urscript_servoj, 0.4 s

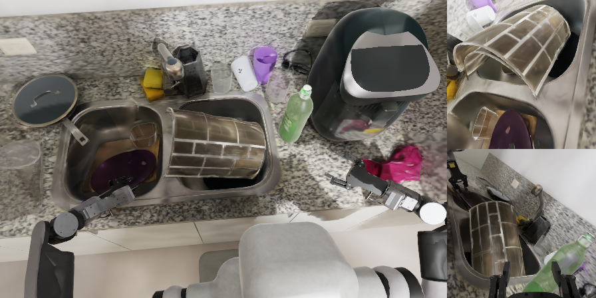R joints -42 40 46 -125 38 -16 59, 320 -227 375, 58 82 -3, 69 -47 55, 59. L joints 62 61 -58 -112 -21 -4 -53, 363 388 239, 62 -45 -64, -79 -37 -50, 27. Camera 37 116 1123, 44 -4 -90, -9 -100 0
servoj([-0.7296, 0.6925, 0.8088, -2.1887, 0.6716, -0.2708, 1.0341]) # right
rq_move(42) # right
servoj([1.0889, 1.0581, -1.0179, -1.9505, -0.3667, -0.0748, -0.9330]) # left
rq_move(158) # left

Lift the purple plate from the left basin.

servoj([-0.2721, 0.8432, 0.1962, -1.9439, 0.4976, -0.7099, 0.9522]) # right
rq_move(61) # right
servoj([1.1611, 0.8993, -1.0403, -2.0694, -0.0992, -0.1084, -0.7994]) # left
rq_move(139) # left
